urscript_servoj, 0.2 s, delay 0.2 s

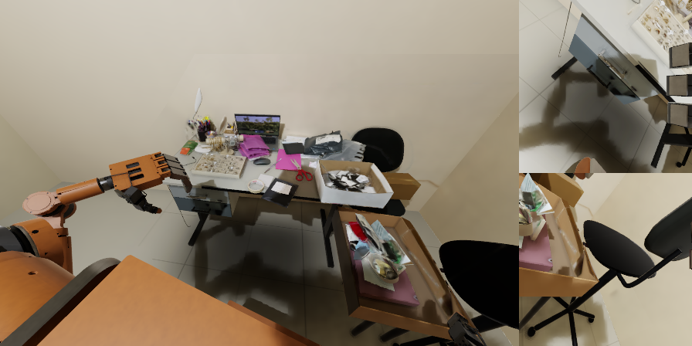R joints 95 -89 -128 -86 -109 118 121, 357 -440 71, 79 -1 -61, 31 86 39, 114, tips -129 -30 147, -226 -162 111, -204 -195 108, -176 -221 95. L joints -63 -62 -163 114 -122 -80 -109, 375 542 146, -4 19 -98, 97 26 1, 97, tips -132 45 139, -189 156 122, -165 186 120, -137 210 109. Torso joints 484. Base. Head 22 38. Camera 78 20 644, 73 30 -62, 38 -93 -1
servoj([1.6505, -1.5614, -2.2368, -1.4996, -1.8975, 2.0514, 2.1187]) # right
rq_move(0) # right
set_thumb([-0.129, -0.030, 0.147]) # right
set_index([-0.226, -0.162, 0.111]) # right
set_middle([-0.204, -0.195, 0.108]) # right
set_ring([-0.176, -0.221, 0.095]) # right
servoj([-1.1033, -1.0808, -2.8443, 1.9908, -2.1368, -1.3923, -1.9067]) # left
rq_move(50) # left
set_thumb([-0.132, 0.045, 0.139]) # left
set_index([-0.189, 0.156, 0.122]) # left
set_middle([-0.165, 0.186, 0.120]) # left
set_ring([-0.137, 0.210, 0.109]) # left
set_torso([0.484])
set_base([0.000, 0.000, 0.0000])
set_head([0.3835, 0.6621])

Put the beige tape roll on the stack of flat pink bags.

set_index([-0.225, -0.162, 0.112]) # right
rq_move(52) # left
set_index([-0.190, 0.157, 0.121]) # left
set_ring([-0.136, 0.209, 0.109]) # left
set_base([0.019, -0.004, -0.0360])
set_head([0.3833, 0.6606])
